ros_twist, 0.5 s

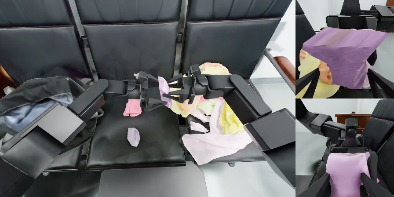R 488 -39 304, -1 99 -10, 100 1 0, 41. L 501 -36 263, 1 -99 -11, -100 -2 1, 86. Base. Camera 219 24 695, 51 0 -86, 0 -100 0

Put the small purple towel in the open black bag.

right_twist: {linear: {x: 0.004, y: -0.002, z: -0.002}, angular: {x: -0.02, y: 0.00, z: 0.00}}
right_gripper: {position: 0.000}
left_twist: {linear: {x: 0.000, y: -0.009, z: 0.008}, angular: {x: 0.00, y: -0.02, z: -0.03}}
left_gripper: {position: 0.003}
cmd_vel: {linear: {x: 0.000, y: 0.000}, angular: {z: 0.000}}
